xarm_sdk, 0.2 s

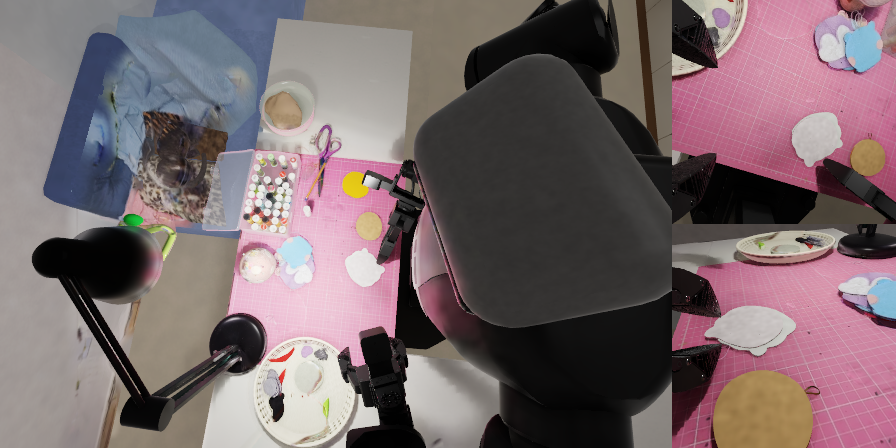R 111 -20 27, 27 74 -62, -20 -58 -79, 27. L 144 185 127, 11 -33 -94, -95 -31 0, 84. Camera 225 61 882, 2 -19 -98, -100 -8 0
right.set_servo_cartesian([110.6, -20.4, 26.7, -128.2, -0.4, -19.8])
right.set_gripper_position(251)
left.set_servo_cartesian([143.7, 185.2, 127.0, -180.0, -20.2, -71.8])
left.set_gripper_position(776)

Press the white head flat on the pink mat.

right.set_servo_cartesian([108.6, -22.4, 27.9, -128.2, -0.5, -19.7])
right.set_gripper_position(260)
left.set_servo_cartesian([143.6, 185.3, 126.9, -179.9, -20.2, -71.9])
left.set_gripper_position(781)
